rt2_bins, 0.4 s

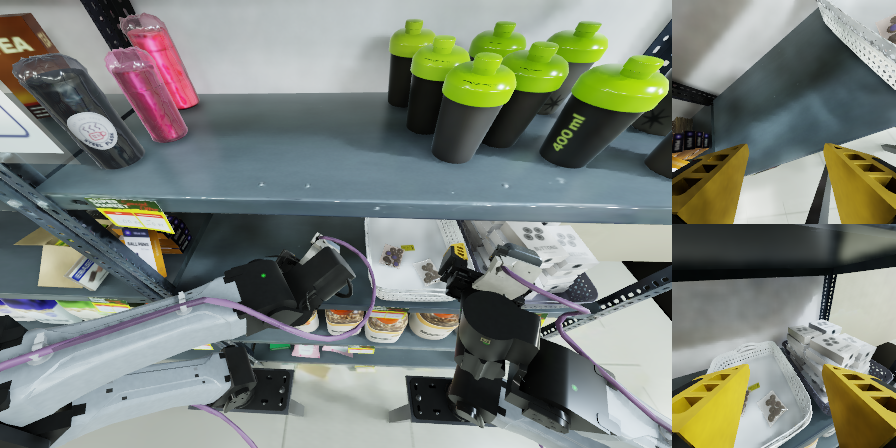R 188 -232 257, 93 -37 -4, -37 -93 -6, 69. L 211 106 148, 72 9 -68, -32 -83 -45, 72. Camera -56 12 625, 65 5 -76, 5 -100 -2

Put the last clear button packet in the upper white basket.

0 128 128 128 128 128 128 62 116 150 128 143 142 134 56
